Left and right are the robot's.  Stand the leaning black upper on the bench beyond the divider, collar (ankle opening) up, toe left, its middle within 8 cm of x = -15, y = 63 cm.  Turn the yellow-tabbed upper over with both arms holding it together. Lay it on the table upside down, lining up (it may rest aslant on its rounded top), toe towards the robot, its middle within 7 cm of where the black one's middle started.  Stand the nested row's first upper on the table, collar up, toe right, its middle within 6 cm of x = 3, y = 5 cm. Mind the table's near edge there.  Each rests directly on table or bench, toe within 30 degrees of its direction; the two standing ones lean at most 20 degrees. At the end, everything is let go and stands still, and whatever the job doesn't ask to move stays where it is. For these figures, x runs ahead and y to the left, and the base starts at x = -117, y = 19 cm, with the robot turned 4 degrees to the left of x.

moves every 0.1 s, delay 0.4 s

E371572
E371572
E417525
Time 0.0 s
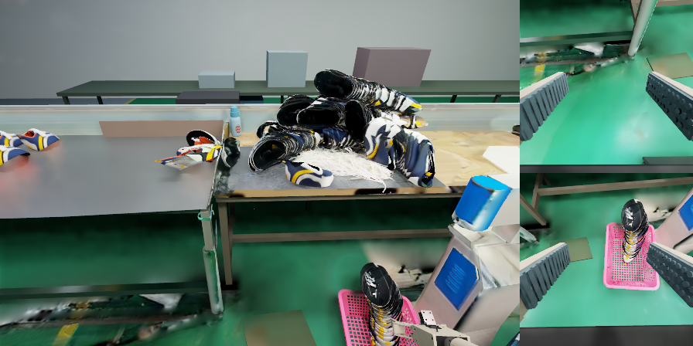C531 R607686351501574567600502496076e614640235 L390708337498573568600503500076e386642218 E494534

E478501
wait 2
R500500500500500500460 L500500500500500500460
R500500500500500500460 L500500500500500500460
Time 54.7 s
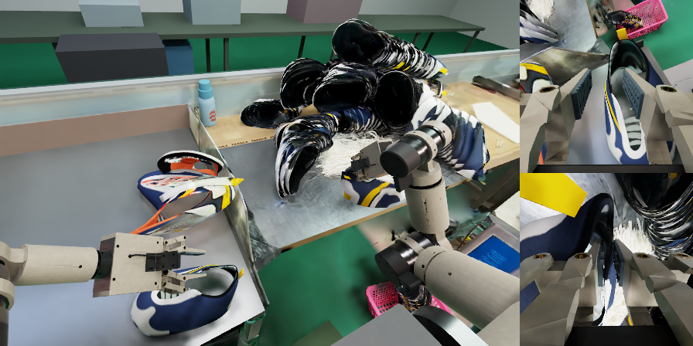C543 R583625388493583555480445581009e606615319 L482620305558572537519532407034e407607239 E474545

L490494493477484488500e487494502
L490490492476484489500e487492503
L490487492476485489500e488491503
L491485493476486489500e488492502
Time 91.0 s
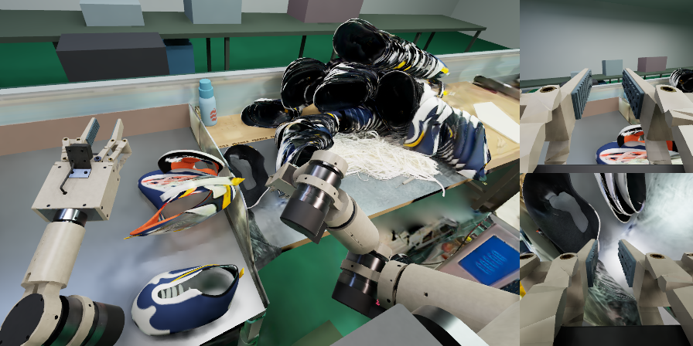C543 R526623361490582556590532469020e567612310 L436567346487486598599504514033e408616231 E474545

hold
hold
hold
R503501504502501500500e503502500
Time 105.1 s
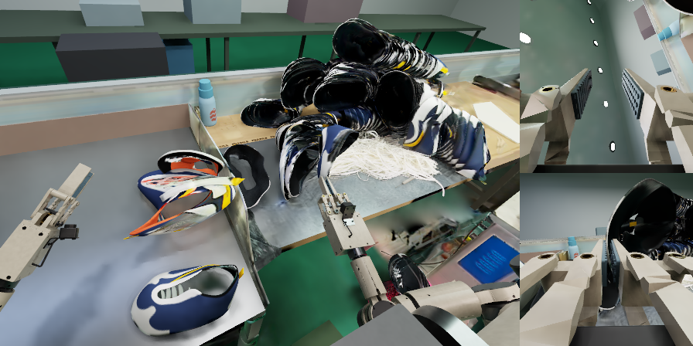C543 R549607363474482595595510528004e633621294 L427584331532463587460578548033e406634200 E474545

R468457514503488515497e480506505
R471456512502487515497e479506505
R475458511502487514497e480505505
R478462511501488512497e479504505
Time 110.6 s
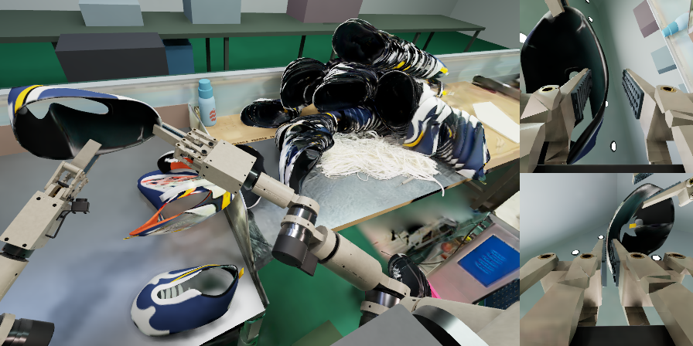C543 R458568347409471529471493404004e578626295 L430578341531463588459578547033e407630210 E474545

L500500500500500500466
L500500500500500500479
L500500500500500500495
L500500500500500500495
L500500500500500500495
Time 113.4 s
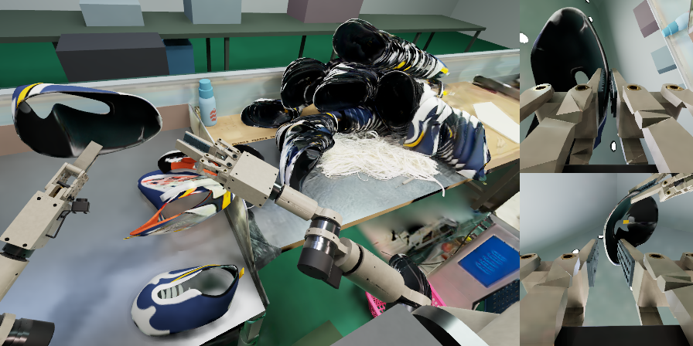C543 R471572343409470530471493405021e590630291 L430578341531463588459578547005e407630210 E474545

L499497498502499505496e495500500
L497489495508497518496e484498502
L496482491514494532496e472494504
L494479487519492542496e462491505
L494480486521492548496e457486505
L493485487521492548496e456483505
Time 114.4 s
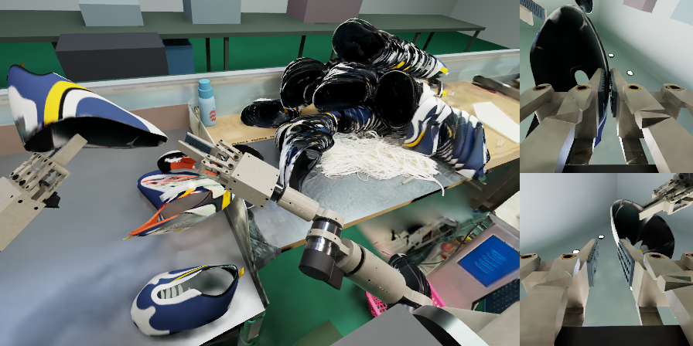C543 R471572343409470529471493404021e591630291 L427567333552468579415491552005e385623213 E474545

hold
hold
hold
hold
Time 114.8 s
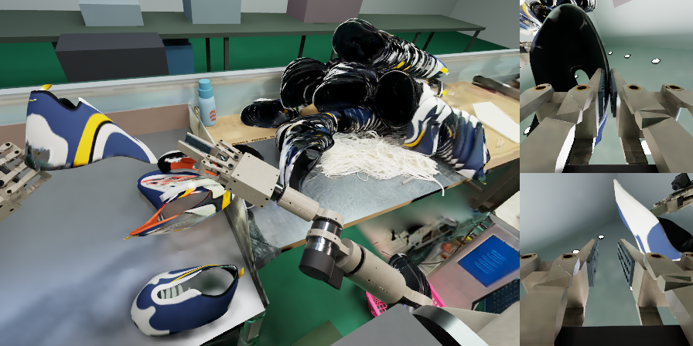C543 R471572343409470529471493404021e591630291 L424566331556473578419463546005e377619213 E474545

L504498498502501504496e497497502
L512494496508501516496e491490507
L520490494515500529496e484482512
L525490491521500539496e479475515
L524494491524501545496e477469516
L517499493525501547496e476465516
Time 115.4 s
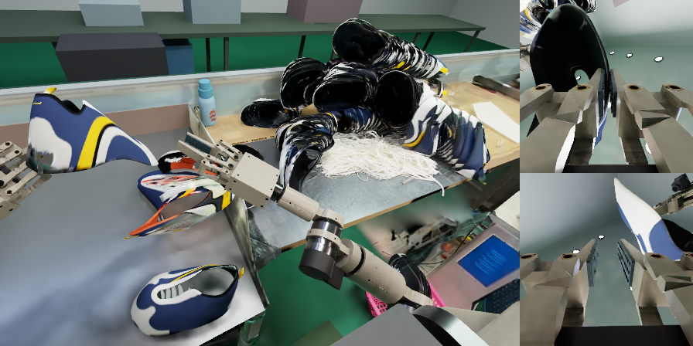C543 R471572343409470529471493404021e591630291 L427565330560476576425451544005e374616215 E474545

L509502496524501546496e478465513
L501504498521500540496e482468510
L496503500517500531496e486475505
L497502501509501518496e492484504
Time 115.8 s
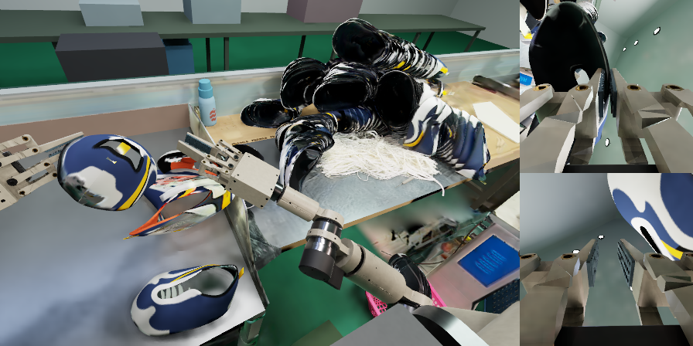C543 R471572343409470529471493404021e591630291 L437563327571495570477404517005e366605221 E474545

L498500500503500506496e497494501
hold
hold
hold
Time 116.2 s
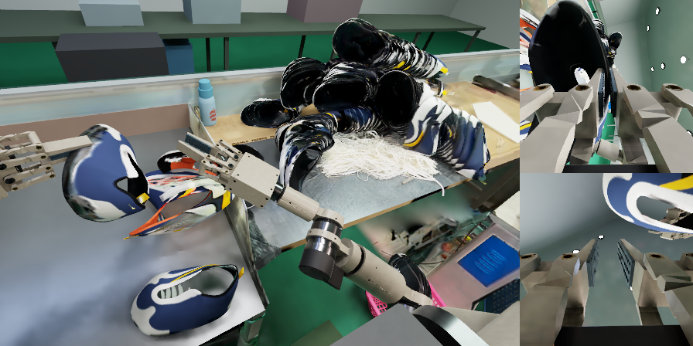C543 R471572343409470529471493404021e591630291 L437565327570512570524403492005e359594224 E474545

hold
R500500499501500500500e500500500
R499499498504500499500e500500501
R497499496508501498500e501499504
R497497493511502497500e502498505
R495497490515501495500e502498507
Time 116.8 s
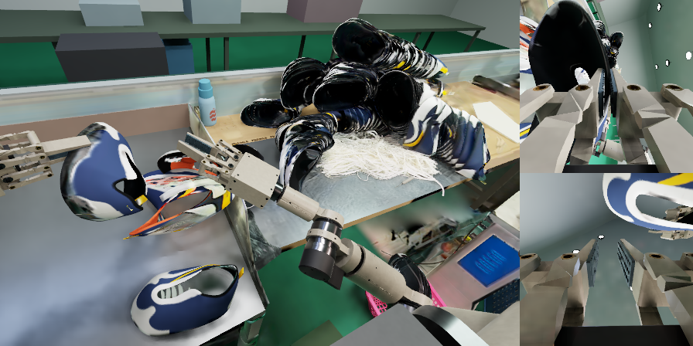C543 R471572343409470529471494404021e591630292 L437565326570513571526404492005e359593224 E474545

R495496489518501495500e502497508
R495496488520502496500e503497508
R494497487522503495500e503496510
R493499486524503494500e503495511
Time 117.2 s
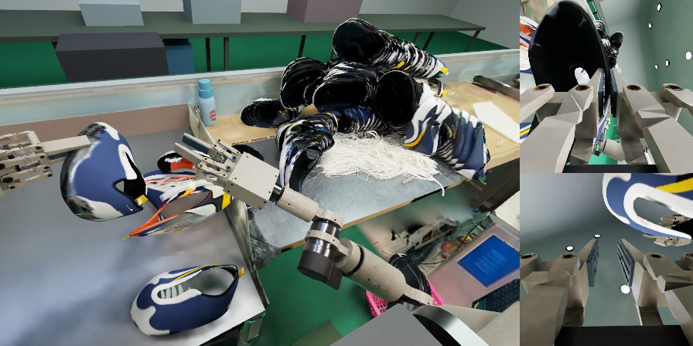C543 R469571339408470525469516406021e592629294 L437565326570513571526404492005e359593224 E474545

R493499484526502495500e503495511
R494499484527502495500e503495511
R494500485528503495500e503495511
R494501484528503496500e503494511
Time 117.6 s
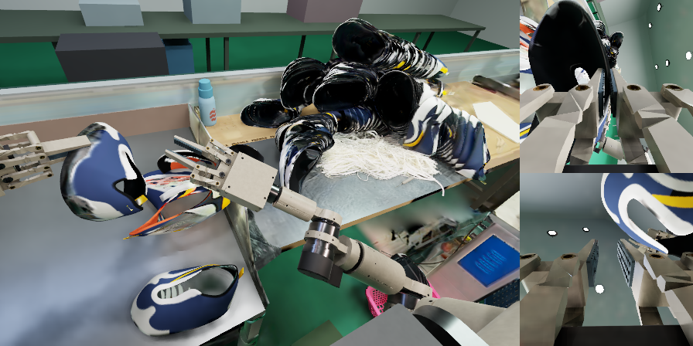C543 R467570334407470519468546417021e593628298 L437565326570513571526404492005e359593224 E474545

R495503484528503496500e504494511
R496504486528503496500e504494510
R496504486527503497500e503494510
R496504486525502498500e503495509
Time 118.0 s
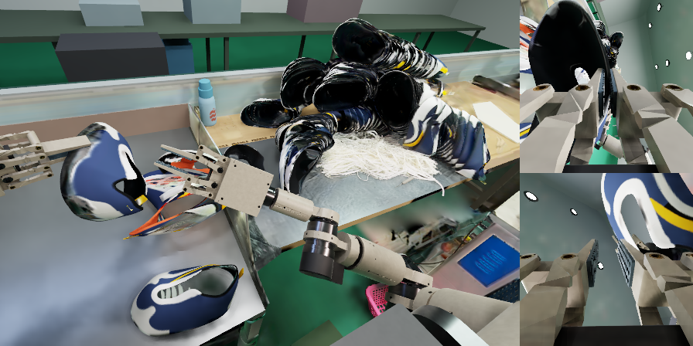C543 R464570327405470510470579446021e594625303 L437565326570513571526404492005e359593224 E474545

R496505488524502498500e503494509
R497505490523502498500e502495508
R498506491521502498500e503495507
R499506492518502499500e502497504
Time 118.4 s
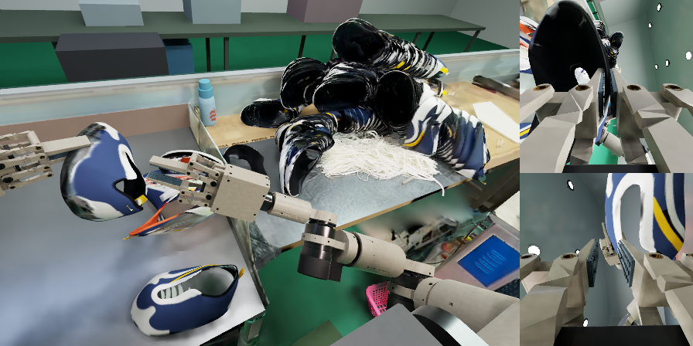C543 R462572319404473501473596489021e596622308 L437565326570513571526404492005e359593224 E474545

R499505493515501500500e502497504
R499504495512501499500e501497504
R499502497509501499500e501497504
R500501498505500500500e500499502
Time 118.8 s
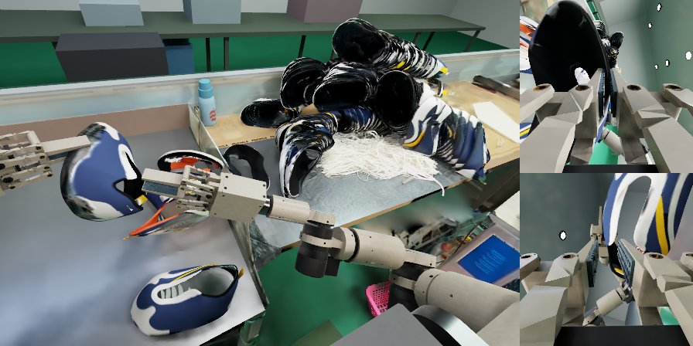C543 R461574316403475496475595517021e597620311 L437565326570513571526404492005e359593224 E474545

Re500500500
hold
hold
hold
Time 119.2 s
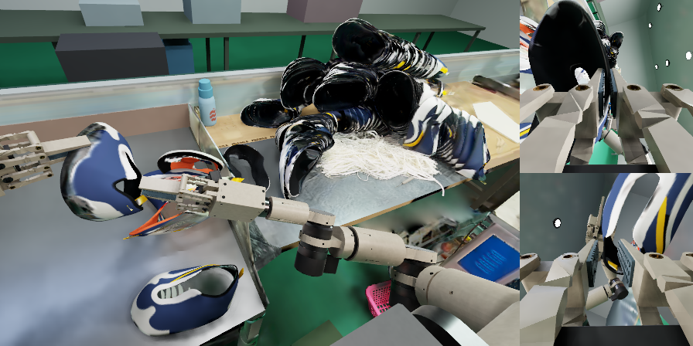C543 R461575314403476494476592530021e598619312 L437565326570513571526404492005e359593224 E474545

hold
R487496498e486500499
R465489494501502500500e462498497
R463487491e459497495
R483492493e481498497
R497498497
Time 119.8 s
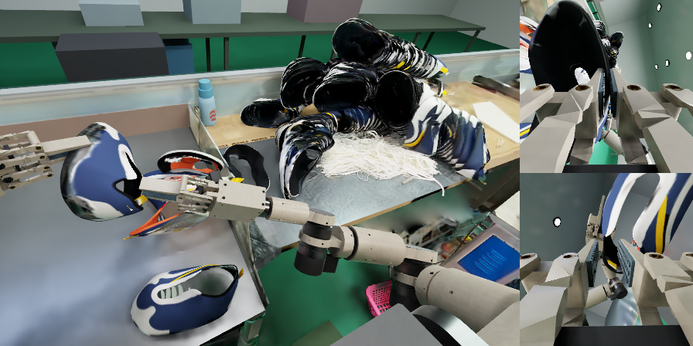C543 R456574314403477495476592531021e593619312 L437565326570513571526404492005e359593224 E474545

hold
hold
hold
R500500500501500500479
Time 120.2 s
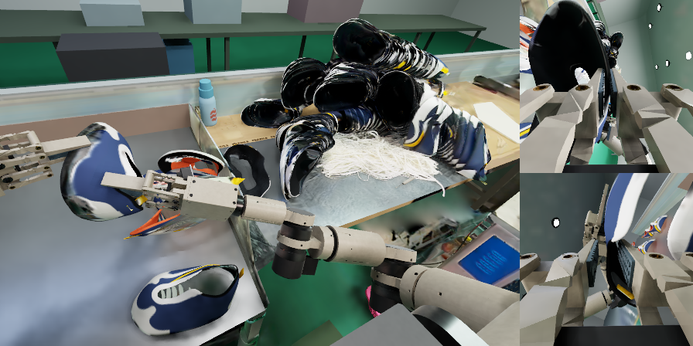C543 R449571312403476495476592531021e585618311 L437565326570513571526404492005e359593224 E474545

R500500500501500500479
R500500500500500500490
R500499500500500500494
R500499500500500500495
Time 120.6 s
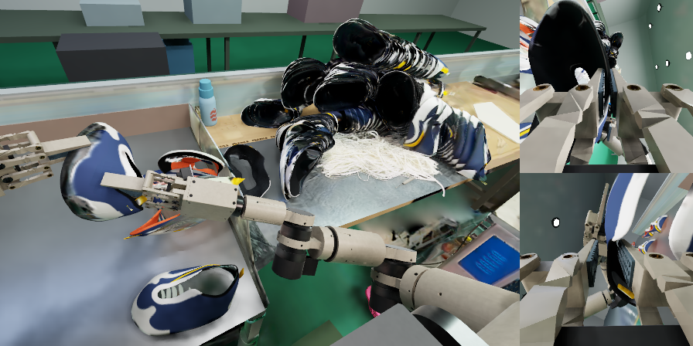C543 R449571312403477495476592532009e585618311 L437565326570512571525404492005e359593224 E474545

R500500500500500500495
hold
hold
hold
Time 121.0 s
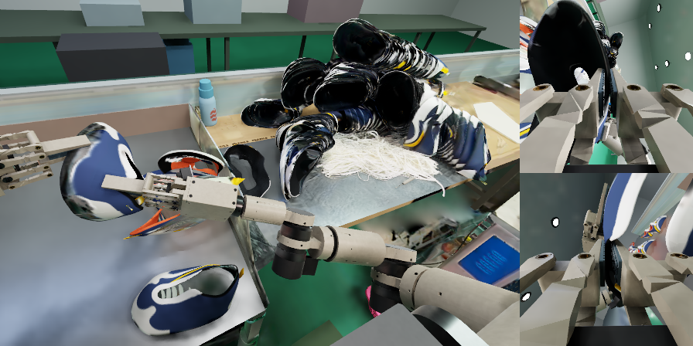C543 R449571312403477495477592532007e585618312 L437564326570512571525404492005e359593224 E474545

hold
L500501501500500500530
L500501501500500500530
L501500500500500500522
L501500500500500500505
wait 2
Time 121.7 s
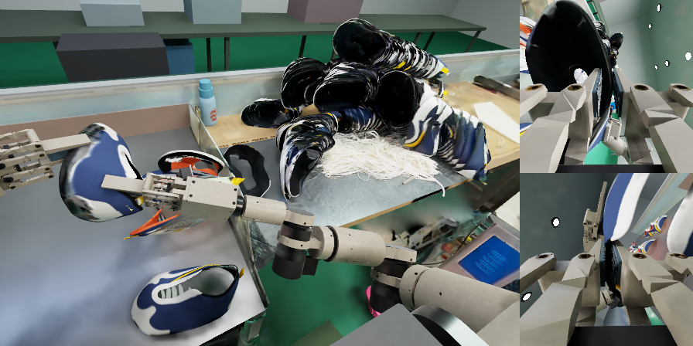C543 R449571312403477495476592532006e585618312 L437565327570512571525404492029e359593224 E474545

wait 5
L488498490e493501491
L470494471e480503473
L469495469e480502470
L485499486e491501485
L497500498
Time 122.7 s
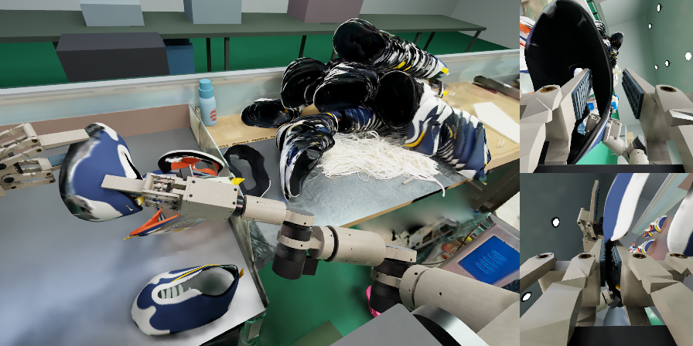C543 R449571312403477495476592532006e585618312 L435564325570512570525404492033e357594222 E474545

hold
hold
hold
R502501503501502500495e501502498
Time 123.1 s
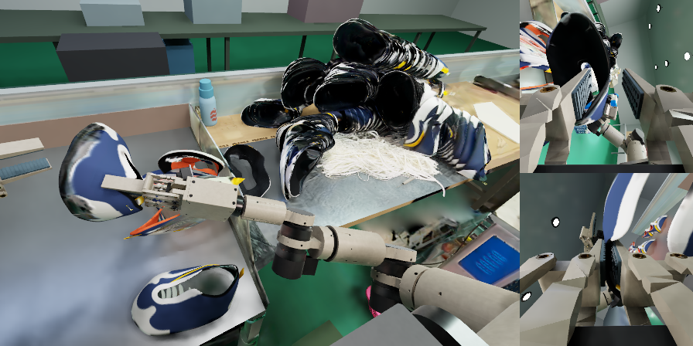C543 R449571312403477495476592532006e585618311 L427563317570512571525404492033e352594215 E474545

R505506514503506498495e505504497
R510511527506512496495e510505496
R518515540509517494495e515507494
R528517551511521493495e519509492
R539517559512525492495e522510490
R551516566512529490495e523509489
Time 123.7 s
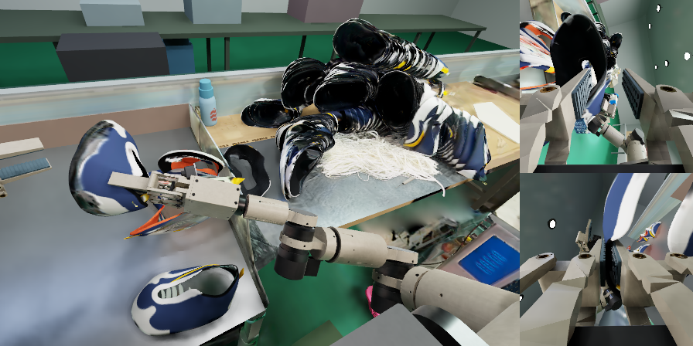C543 R452574318402480504483590540006e588620310 L427563317570512571525404492033e352594215 E474545

R564512567512531489495e524509488
R575508565512532489495e525508487
R584505559511532489495e526507487
R590501550509531489495e525505487
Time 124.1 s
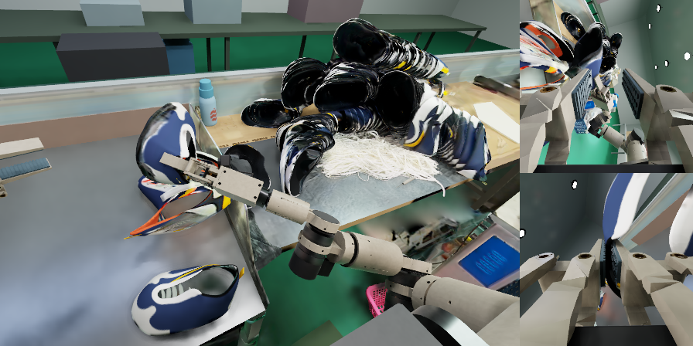C543 R473582349411490545520579558006e598624305 L427563317570512571525404492033e352594215 E474545

R590498540507529490495e523504487
R583496528506525492495e520503488
R571495518505521494495e517502490
R553496511503516495495e512501493
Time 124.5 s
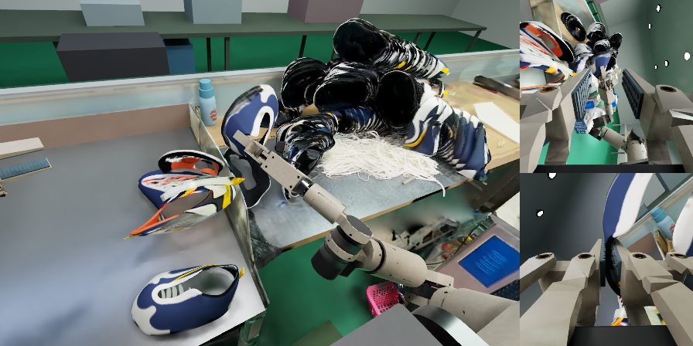C543 R506583372438492578557565551006e607626301 L427563317570512571525404492033e352594215 E474545

R530498505501508497495e506500496
R510499501e503500498
hold
hold
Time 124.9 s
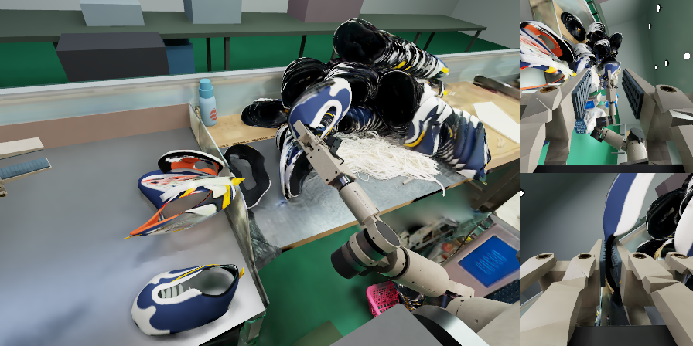C543 R539581382467491594578554532006e615627297 L427563317570512571525404492033e352594215 E474545

hold
hold
R504503504499502501495e499500501
R513509513495505501495e497499504
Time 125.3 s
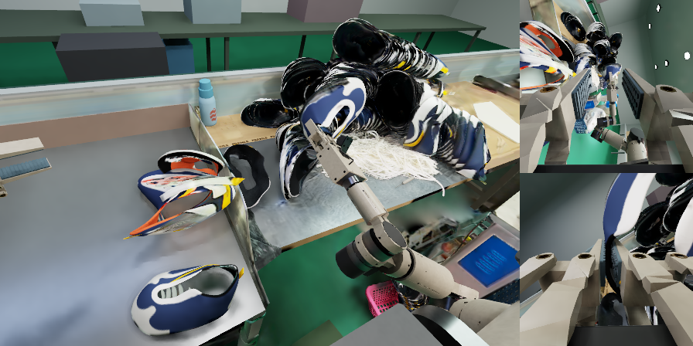C543 R541581382468491594578554532006e615627296 L427563317570512571525404492033e352594215 E474545

R525516524490508502495e496498508
R536523531486511504495e495496511
R544531532482513505495e494495514
R547538529479514506495e493494516
R546543522476514506495e492492518
R541545512474513506495e491491520
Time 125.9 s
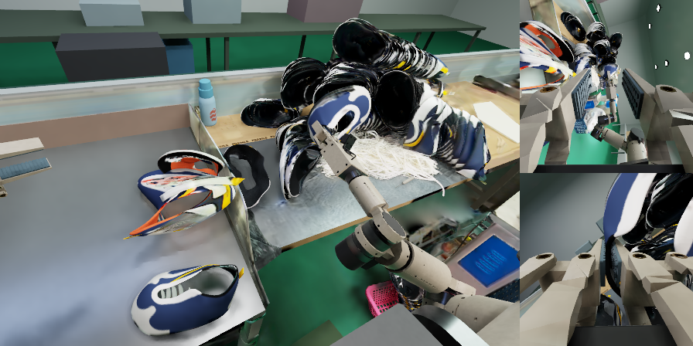C543 R554591394483509598579561508006e614626300 L427563317570512571525404492033e352594215 E474545

R533544502474511507495e491491519
R525542492474508507495e492491517
R516537484474504507495e493490516
R508530480476502507495e493490515
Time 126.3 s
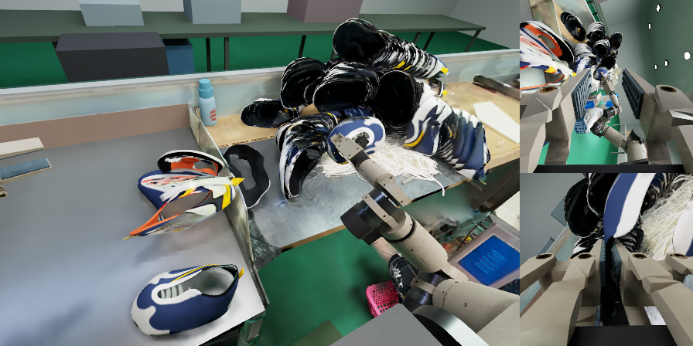C543 R572609401499541591572564472006e611623307 L427563317570512571525404492033e352594215 E474545

R503522478480500506495e493492513
R500515479484498505495e495493510
R499509484488498503495e496494508
R499504491494499502495e497496505
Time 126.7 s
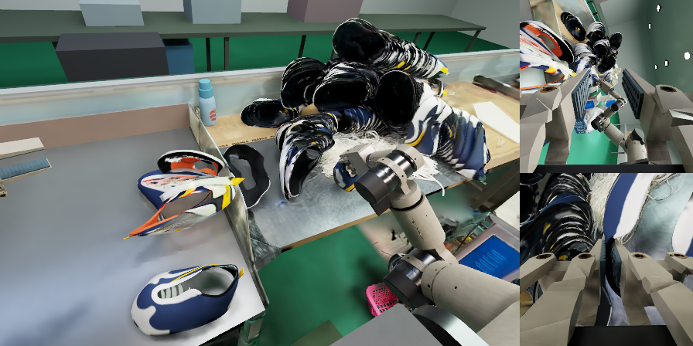C543 R580626395500574567563552442006e607619314 L427563317570512571525404492033e352594215 E474545

R499501497e499499501
hold
hold
hold
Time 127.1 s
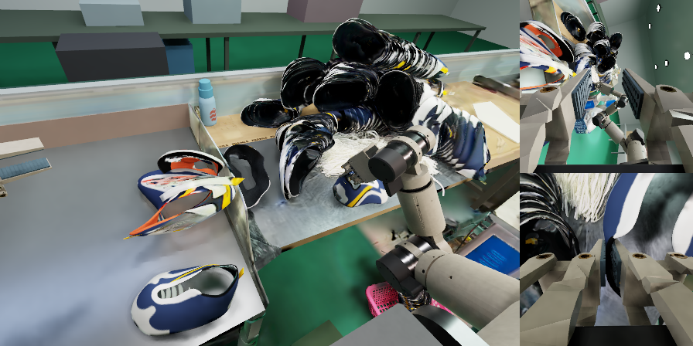C543 R580631388494585552562544435006e606616318 L427563317570512571525404492033e352594215 E474545

hold
R499507500498500500495e500501499
R498521500495498499495e502504495
R498524499495498499495e503505494
R500511499e501503496
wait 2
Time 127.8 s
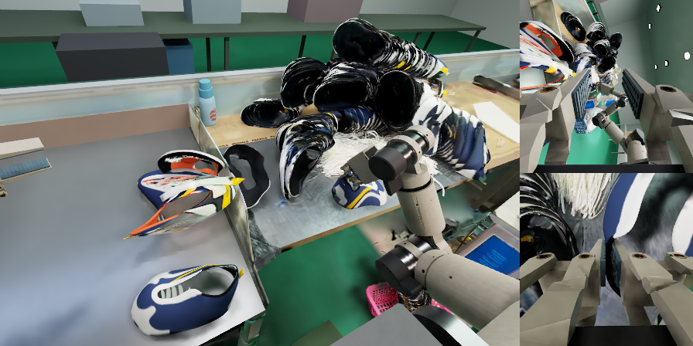C543 R579635387494587549563542434006e606617317 L427563317570512571525404492033e352594215 E474545

hold
hold
R500500500500500500515
R500500500500500500515
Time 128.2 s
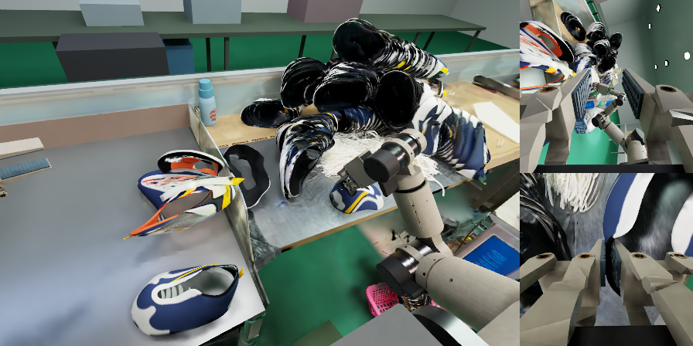C543 R579638387494588547563540433006e606618316 L427563317570512571525404492033e352594215 E474545

R500500500500500500511
hold
hold
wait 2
R500494496
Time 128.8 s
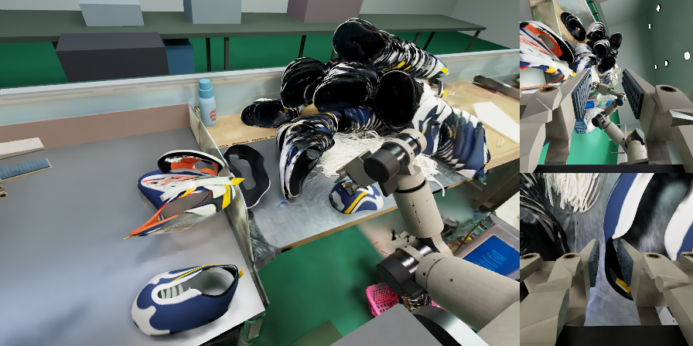C543 R579638387494588547563540433019e606617316 L427563317570512571525404492033e352594215 E474545

R501487492
R501484492
R501484493
R500479494
R500474494
R500472495
